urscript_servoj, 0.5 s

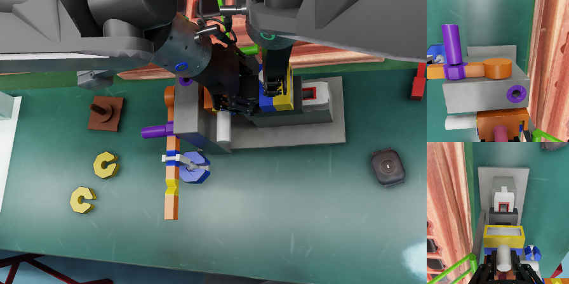R joints 105 42 -117 -109 -128 -45 -42, 354 -74 178, -2 28 -96, -100 -6 0, 20. L joints -113 9 126 -99 85 -45 10, 351 -33 155, 6 -18 -98, 100 6 5, 40. Camera 149 -197 696, 21 34 -92, 8 -94 -34
servoj([1.8347, 0.7345, -2.0405, -1.9106, -2.2258, -0.7869, -0.7350]) # right
rq_move(183) # right
servoj([-1.9687, 0.1627, 2.2051, -1.7296, 1.4803, -0.7934, 0.1661]) # left
rq_move(109) # left

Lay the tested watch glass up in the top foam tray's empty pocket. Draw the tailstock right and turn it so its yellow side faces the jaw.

servoj([1.8792, 0.8233, -2.0906, -1.9286, -2.2910, -0.7281, -0.8025]) # right
rq_move(255) # right
servoj([-1.9658, 0.1485, 2.2004, -1.7165, 1.4728, -0.7998, 0.1654]) # left
rq_move(165) # left
